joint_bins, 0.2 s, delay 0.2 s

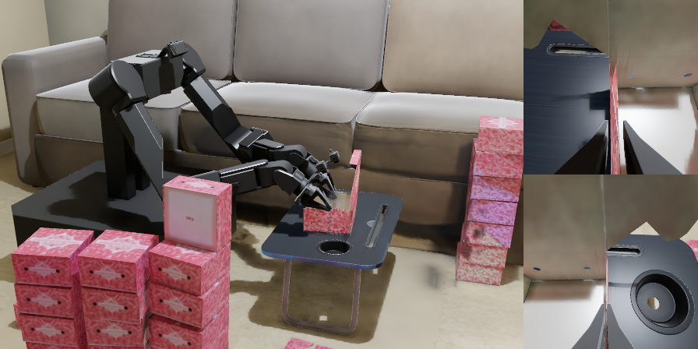R joints -35 6 36 -74 -19 -27 46, 616 -76 334, 82 8 -57, 10 -100 0, 2. L joints 41 -3 -48 71 24 48 -54, 600 58 320, 71 5 -70, 9 -100 2, 15. Camera 992 -1665 1029, -32 88 -34, 94 34 0

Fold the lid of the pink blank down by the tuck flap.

128 128 128 128 128 128 128 0 126 124 122 145 118 138 111 40
